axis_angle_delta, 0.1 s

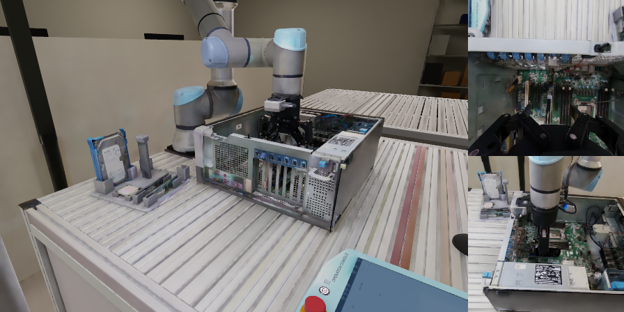R 437 -99 106, 2 2 -100, -100 4 -2, 89. Camera 708 -780 388, -50 78 -37, 84 54 0

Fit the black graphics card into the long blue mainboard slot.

position: 0.0 0.0 0.5; rotation: -0.89 -0.45 -0.03 0.2
